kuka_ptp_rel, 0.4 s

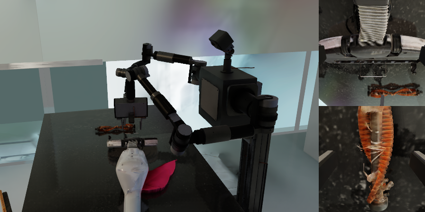R joints 5 50 -3 -96 91 78 64, 574 -285 47, 17 15 -97, -12 -98 -17, 62. L joints -1 85 -29 -73 -91 104 -151, 592 92 175, -5 -28 -96, 99 -16 -1, 78. Torso joints 547. Base. Head 0 40. Camera 826 1521 812, -24 -91 -34, -97 25 0

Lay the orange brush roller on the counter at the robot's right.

R: PTP_REL {A1 5.18, A2 -1.77, A3 2.45, A4 -0.94, A5 4.62, A6 5.47, A7 -0.45}
R: GRIP(61.9)
L: GRIP(77.6)
